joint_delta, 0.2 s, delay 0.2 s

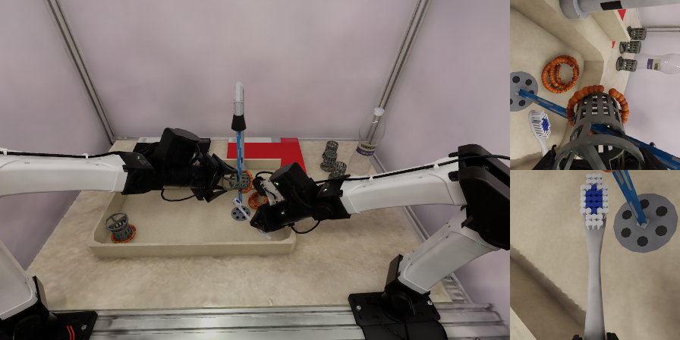R joints 54 83 43 -7 -6 31, 207 -81 89, 31 61 -73, 51 -75 -42, 12. L joints -53 98 68 -3 5 -86, 287 -9 174, 42 -72 -55, 28 -48 84, 56. Camera -199 -35 638, 75 -7 -66, -7 -100 2

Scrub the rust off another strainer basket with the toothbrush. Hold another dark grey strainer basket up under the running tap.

R498501520525480499488 L500500500500500500459
